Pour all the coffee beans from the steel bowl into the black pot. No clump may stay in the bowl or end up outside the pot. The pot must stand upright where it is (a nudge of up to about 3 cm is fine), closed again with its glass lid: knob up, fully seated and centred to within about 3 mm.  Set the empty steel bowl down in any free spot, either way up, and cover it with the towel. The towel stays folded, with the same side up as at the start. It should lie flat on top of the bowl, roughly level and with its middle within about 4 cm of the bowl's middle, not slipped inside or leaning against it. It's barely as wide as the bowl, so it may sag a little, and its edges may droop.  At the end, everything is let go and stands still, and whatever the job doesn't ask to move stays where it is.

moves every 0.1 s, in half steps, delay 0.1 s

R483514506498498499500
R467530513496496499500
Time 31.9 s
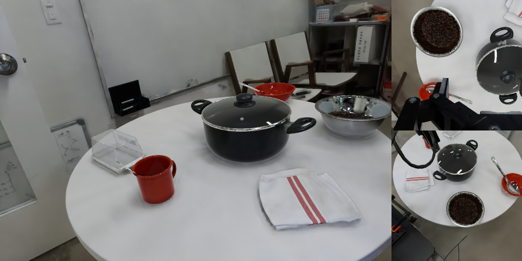C524 R589488401490597520416503446085e653399286

R434558526494492498500
R404580537491488496500
R380598547490486494500
R368608558488486493500
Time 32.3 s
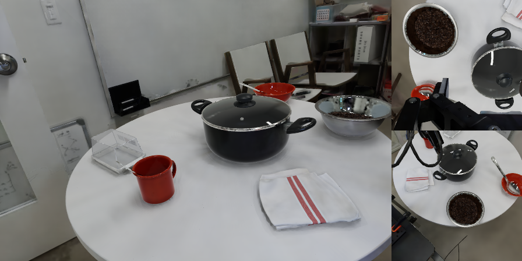C524 R582496402491598518418503442085e648397294

R363612564486486492500
R361614568486486492500
R361612570486484492500
R360612572488484493500
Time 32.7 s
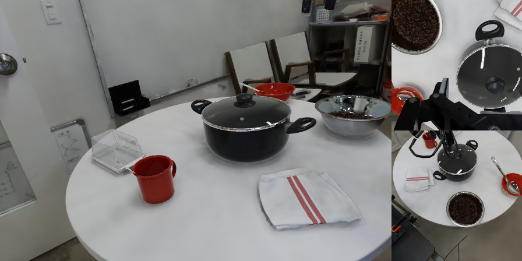C524 R564512408494599511423502437085e631396314

R360612572488482493500
R361612570490482494500
R364608567490482494500
R369604565490484494500
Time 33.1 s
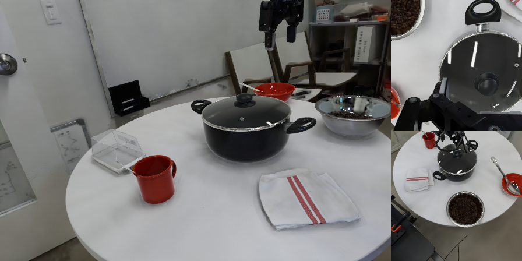C524 R546528415497600505428502431085e613403332

R391584554491486494500
R415564542491490494500
R446534528493492497500
R467510517494494498500
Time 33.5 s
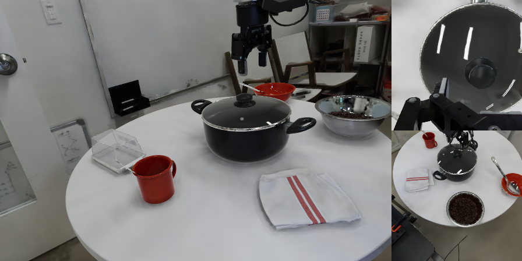C524 R532542422500600502432502427085e600414344

R483494510494496500500
R490488505
R493488502
R496492500
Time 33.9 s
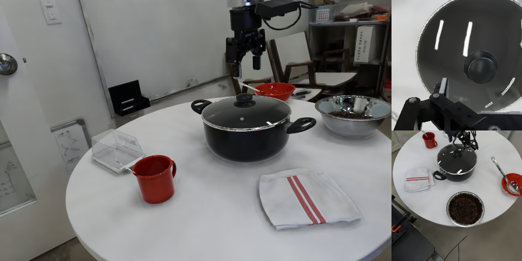C524 R529543424500600502433501426085e598417346

R496494500
hold
hold
hold
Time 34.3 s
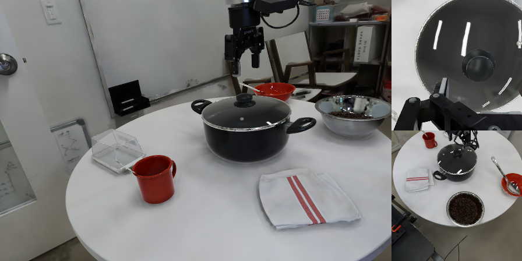C524 R529542423500600500433500426085e598417346

hold
hold
hold
hold
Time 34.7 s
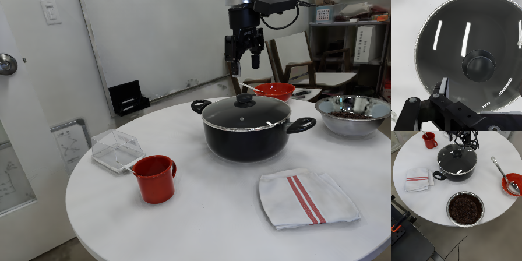C524 R529542424500600499433500426085e597417347

hold
R494526500
R489552500
R487580501
R484598507
R485590511
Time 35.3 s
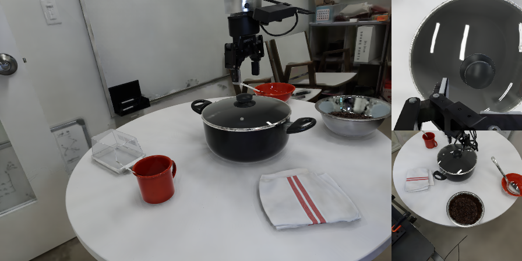C524 R529549422501600498434499425085e596420349

R487574512
R489542513506502502500
R489518513506502502500
R489502511505502504500
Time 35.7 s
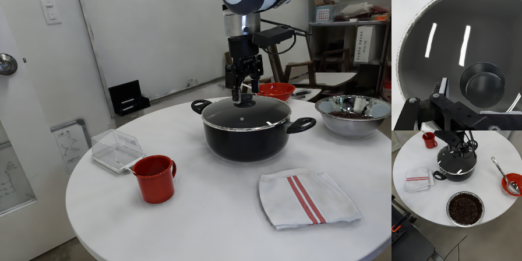C524 R528560422502600497434499425085e592425352

R492496510505502504500
R493498508506502502500
R496500505506502502500
R497500503
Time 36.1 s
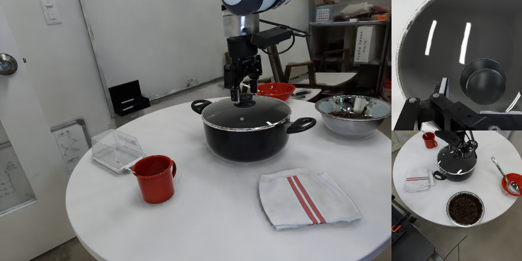C524 R527559423501600498434499425085e592426352

hold
hold
R503504497
R504502495
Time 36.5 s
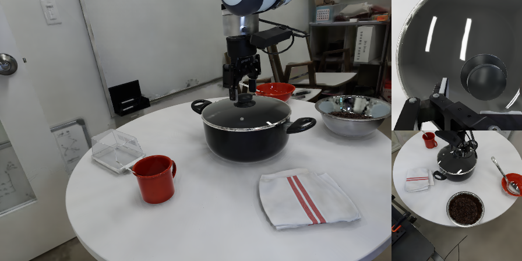C524 R526559424500600499433499426085e592426352

R504502495
R503500497
R504498500
R506496502
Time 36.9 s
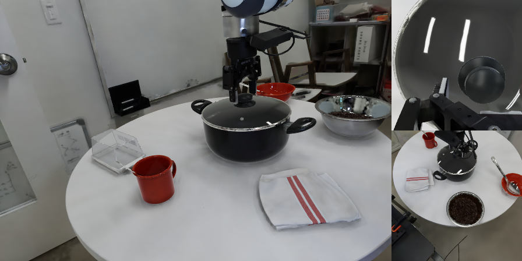C524 R526560423500600499433499426085e591426352

R505496504
R505496504
R504496501
hold
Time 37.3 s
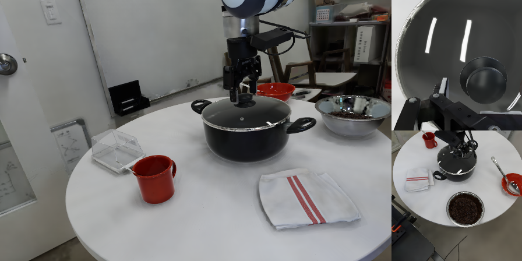C524 R527560424500600500433500426085e591426352

hold
R499496497
hold
hold
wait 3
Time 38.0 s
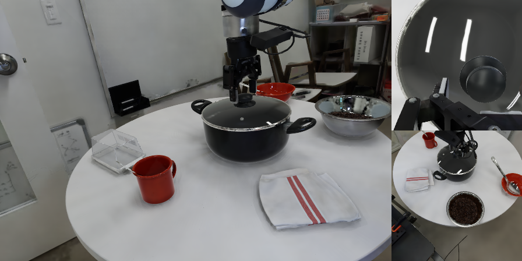C524 R527560424500600500433500426085e591426352

hold
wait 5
R500500500500500500460
R500500500500500500460
R500500500500500500460
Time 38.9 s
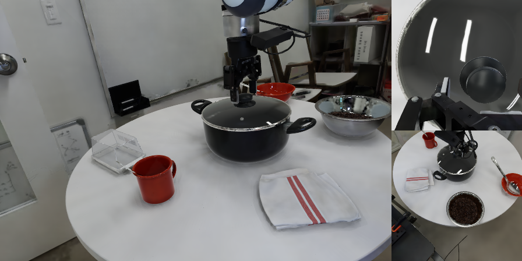C524 R527559424500600500433500426077e591426352

R500500500500500500460
R500500500500500500460
R500500500500500500460
R500500500500500500460
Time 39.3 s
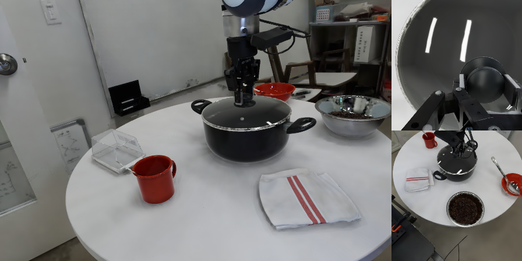C524 R527559424500600500433500426046e591426352

R500500500500500500460
R500500500500500500460
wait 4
R500478500
R500456500
R501432496
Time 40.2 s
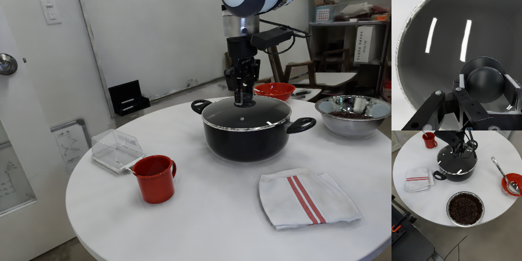C524 R527559424500600500433500426046e592425352

R502408490
R503398454
R506398419
R510412377
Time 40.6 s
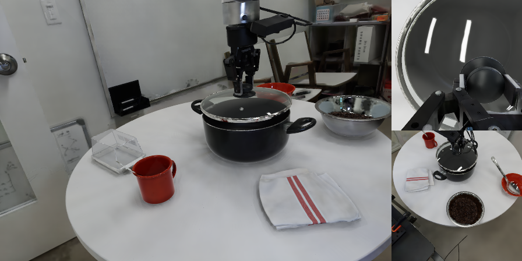C524 R527551422500600501433501426046e594420348

R513424346499500497490
R517440331
R517450326499500497490
R515460330
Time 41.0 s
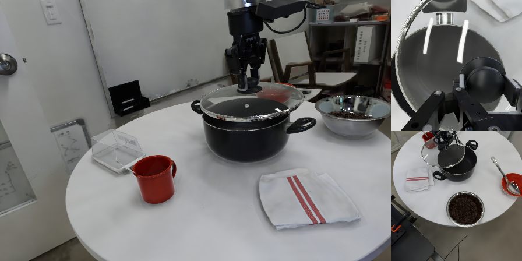C524 R528543401503600499433501426046e599410337

R513468335504500501490
R512476339
R511480341505500504490
R509508357505500504490
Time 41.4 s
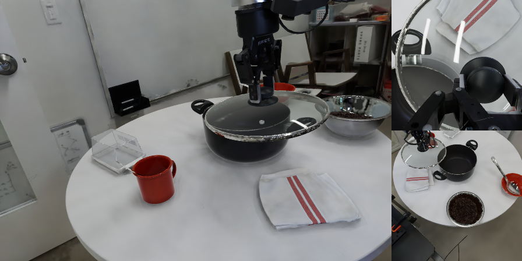C524 R530542374505600499433503426046e605404326

R504532375
R499576416505500504490
R494610450504500501490
R485636483
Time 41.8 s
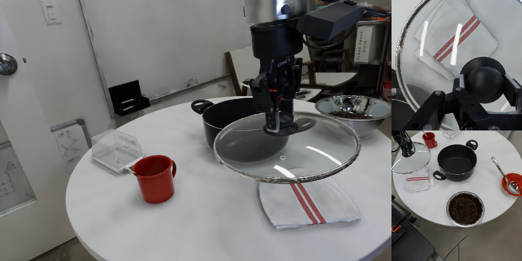C524 R534549354506600501433504426046e605403321

R477654504
R471650514
R467638519
R460602521
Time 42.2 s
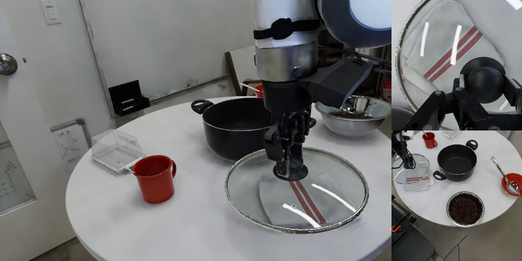C524 R537570351507600500433505426046e593410327

R455574521
R456546519
R458532520
R463516518
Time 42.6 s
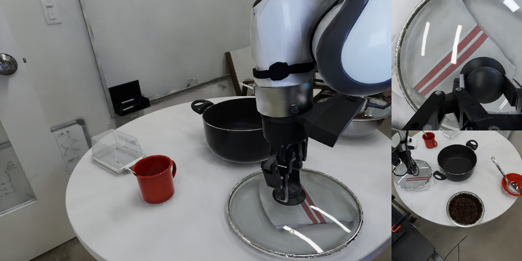C524 R536582351507600500433505426046e584419331

R467512517
R471510514
R473510515
R473510515
R473510515
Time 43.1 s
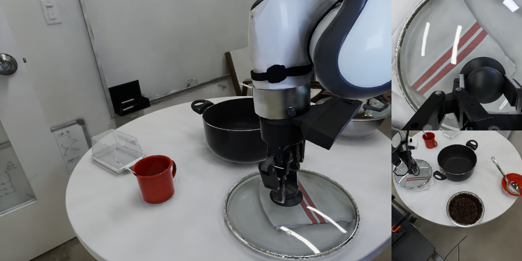C524 R535582352507600500433505426046e583420332

R476510512
R482510508
R490508505
R497508501
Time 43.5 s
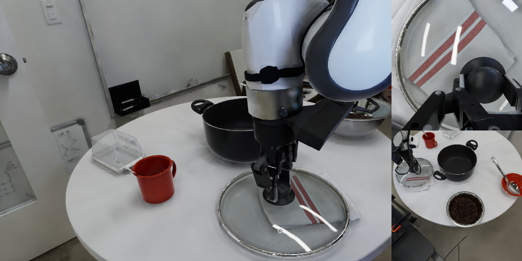C524 R532583353505600501433504426046e582421332

R500506500
R503504499
hold
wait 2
R503502499500500500520
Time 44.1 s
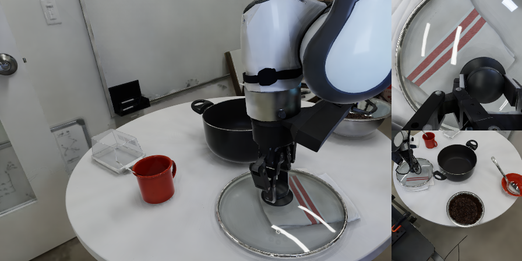C524 R531583354505600501433504426046e581422332

R503502499500500500520
R503502499500500500520
R503500499501500498513
R503496499501500498505
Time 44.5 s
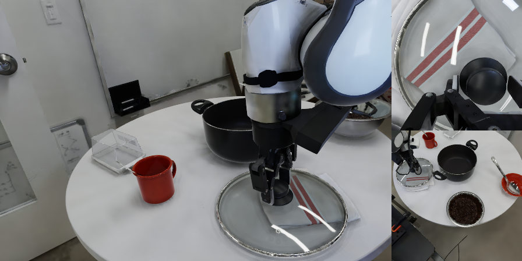C524 R531584354505600501433504426063e581422332

R501492498
R503492499
R503492499
R504492500
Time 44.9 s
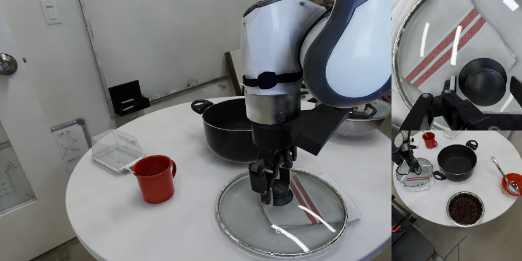C524 R531584354505600502433505426066e580422332

R504492500
R504492500
R504492500
R504468500
R507442498
R524410516495498502500
R542386529491498505500
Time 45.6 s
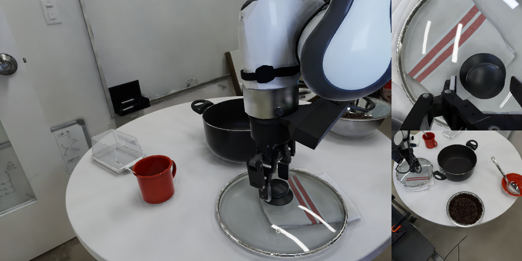C524 R530581355505600502433505426066e583420332

R574380559486496509500
R600384584482494512500
R619398603481492516500
R625412609480490518500
